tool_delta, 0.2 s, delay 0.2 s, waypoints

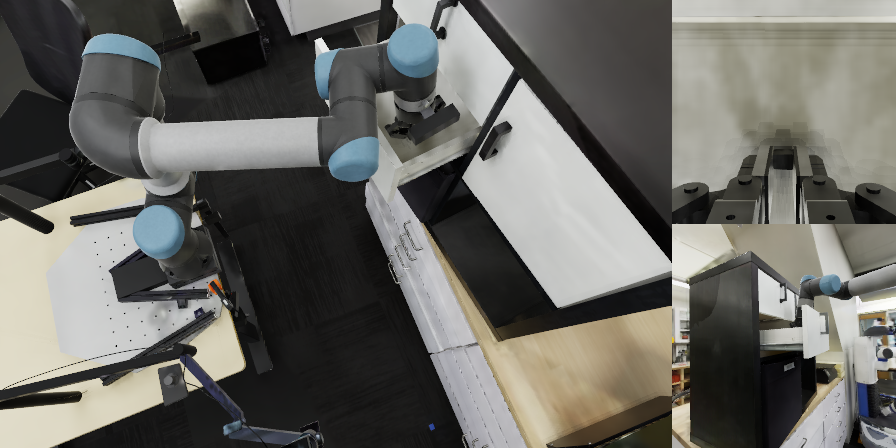R 166 804 494, 18 98 10, -87 21 -46, 10. Camera 1231, -1 94 33, 100 1 0

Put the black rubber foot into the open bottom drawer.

R500500500500500500514
